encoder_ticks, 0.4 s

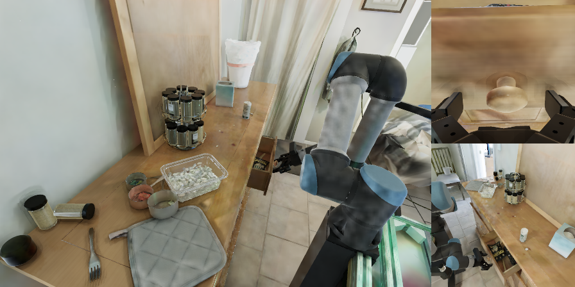R joints -269 -39 132 -174 -40 -102, 331 -378 90, 76 12 -63, 15 -99 0, 85. Camera 231 607 806, 36 -76 -54, -89 -46 6
-1011,1601,3551,74,1592,889,85

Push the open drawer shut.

-972,1624,3532,32,1617,939,85
